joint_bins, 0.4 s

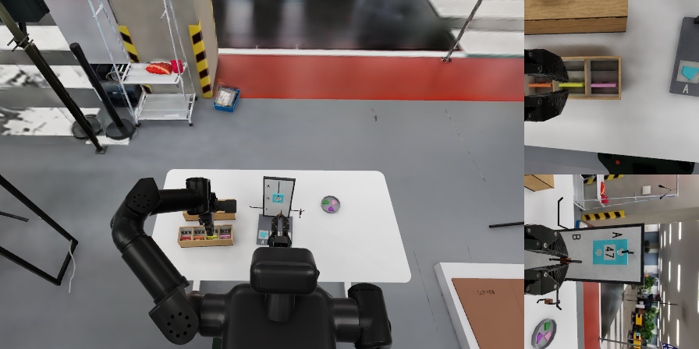R joints -2 -21 55 -130 -20 24 -66, 420 -19 232, 98 -4 -17, -4 -100 0, 10. L joints -122 42 -147 -109 55 40 -39, 395 280 109, -12 -2 -99, -99 -9 12, 12. Camera -123 37 1324, 57 2 -82, 4 -100 0

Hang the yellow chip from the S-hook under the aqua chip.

122 136 127 127 125 138 126 0 128 128 128 128 128 128 128 31
